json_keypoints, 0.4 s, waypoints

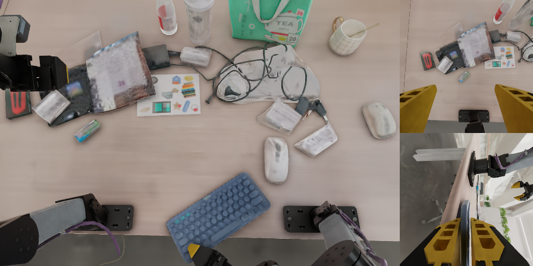R -78 39 32, 54 81 -24, 22 15 96, 11. L 277 354 308, 48 1 -88, 1 -100 0, 93. Camera -1 5 752, 32 2 -95, 1 -100 -2
{"right": {"points": [-142.6, -57.3, 61.0, -81.2, 37.2, 16.8, -74.4, 41.7, 46.6]}, "left": {"points": [220.1, 352.9, 413.8, 277.7, 297.3, 308.0, 276.8, 410.3, 308.5]}}

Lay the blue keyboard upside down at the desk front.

{"right": {"points": [-98.7, -21.1, 231.2, -43.3, 78.8, 193.0, -34.3, 78.6, 210.9]}, "left": {"points": [220.0, 352.9, 413.8, 277.6, 297.3, 308.1, 276.7, 410.2, 308.5]}}
